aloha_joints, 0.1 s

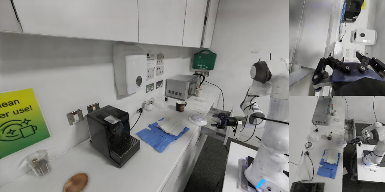R joints -21 11 -52 -158 85 85 -81, 326 -204 48, 91 41 -10, 4 15 99, 88. Camera 228 786 590, 60 -72 -36, -77 -64 -1
[-0.362, 0.197, -0.911, -2.758, 1.479, 1.480, -1.417, 1.00]

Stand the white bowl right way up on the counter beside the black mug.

[-0.492, 0.451, -0.790, -2.799, 1.693, 1.183, -1.589, 1.00]
